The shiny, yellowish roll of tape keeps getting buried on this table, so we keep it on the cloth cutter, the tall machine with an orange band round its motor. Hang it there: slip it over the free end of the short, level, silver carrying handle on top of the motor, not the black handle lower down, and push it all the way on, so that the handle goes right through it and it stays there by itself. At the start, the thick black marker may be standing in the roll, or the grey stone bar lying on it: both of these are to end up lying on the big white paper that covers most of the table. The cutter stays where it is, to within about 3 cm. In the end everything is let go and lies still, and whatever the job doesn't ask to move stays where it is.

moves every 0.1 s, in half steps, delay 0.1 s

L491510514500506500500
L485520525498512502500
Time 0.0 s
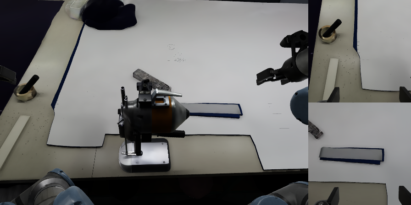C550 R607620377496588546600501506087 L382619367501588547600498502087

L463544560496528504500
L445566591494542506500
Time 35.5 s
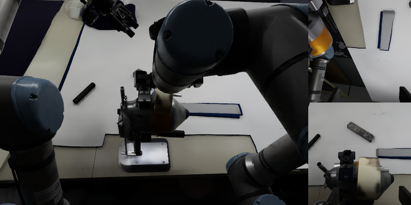C550 R511591341499582558600499503088 L490599417574564481511517598087

R500492492
hold
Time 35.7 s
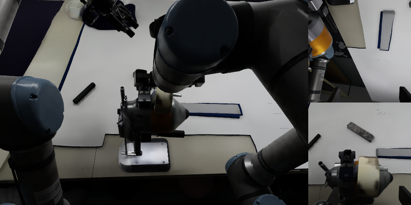C550 R512589340499582558600499503088 L490599417574564481511517598087

hold
hold
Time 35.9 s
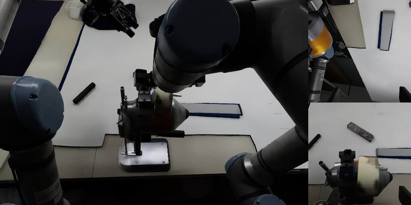C550 R512588339499582558600499503088 L490599417574564481511517598087

R500504504
R500504504
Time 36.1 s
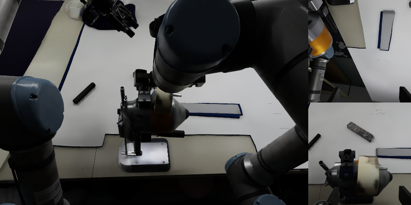C550 R512588339499582558600499503088 L490599417574564481511517598087

R500504504
R502502504
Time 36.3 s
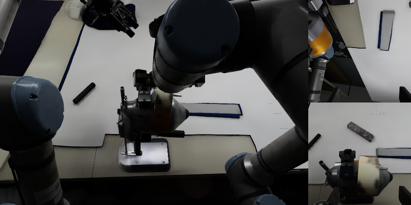C550 R511589339499582558600499503088 L490599417574564481511517598087

hold
hold
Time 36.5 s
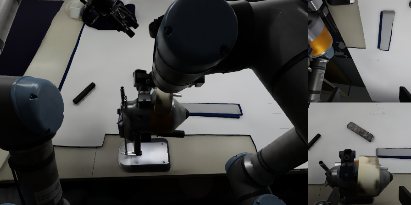C550 R511589340499582558600499503088 L490599417574564481511517598087

hold
hold
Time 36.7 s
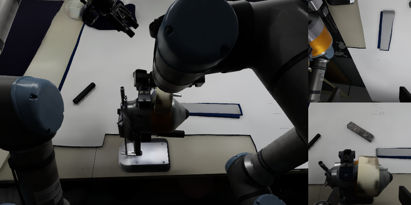C550 R512589340499582558600499503088 L490599417574564481511517598087

hold
hold
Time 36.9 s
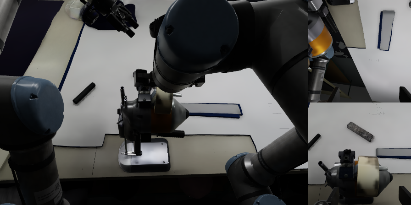C550 R512589340499582558600499503088 L490599417574564481511517598087

hold
hold
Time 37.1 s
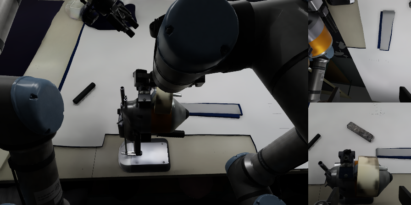C550 R512589340499582558600499503088 L490599417574564481511517598087

hold
hold
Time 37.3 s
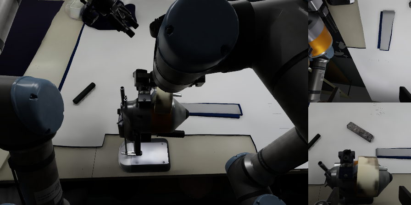C550 R512589340499582558600499502088 L490599417574564481511517598087

hold
hold
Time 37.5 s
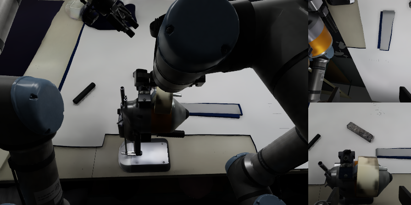C550 R512589340499582558600499502088 L490599417574564481511517598087

hold
hold
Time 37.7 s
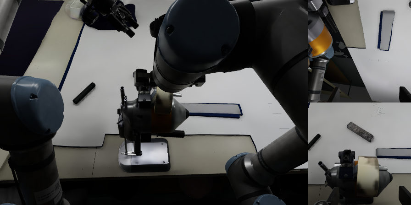C550 R512589340499582558600499503088 L490599417574564481511517598087

done
